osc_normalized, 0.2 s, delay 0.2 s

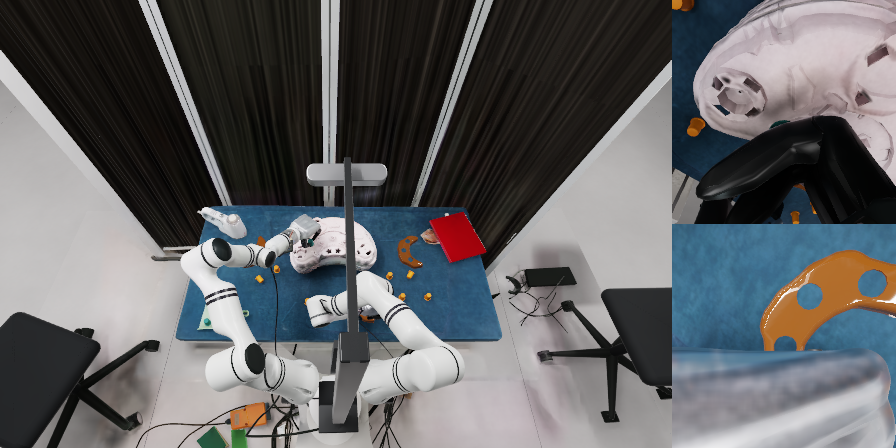R 282 -108 15, 6 21 -98, 58 -80 -14, 37, tips -15 92 121, -29 123 142, -35 81 101, -52 80 94, -58 82 63. L 505 101 162, -10 -21 -97, 81 -59 4, 17, tips 8 94 118, 24 110 143, 29 81 92, 42 77 76, 60 72 74. Camera -174 23 1278, 56 -1 -83, 1 -100 2

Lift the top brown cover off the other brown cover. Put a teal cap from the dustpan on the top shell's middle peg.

[0.000, 0.000, 0.000, 0.002, -0.001, -0.013, -0.10, 0.000, 0.000, 0.000, 0.000, 0.000, 0.000, 0.000, 0.000, 0.000, 0.000, 0.000, 0.000, 0.000, 0.000, 0.000, 0.050, -0.085, 0.009, 0.006, 0.002, -0.016, 1.00, 0.000, 0.000, 0.000, 0.000, 0.000, 0.000, 0.000, 0.000, 0.000, 0.000, 0.000, 0.000, 0.000, 0.000, 0.000]
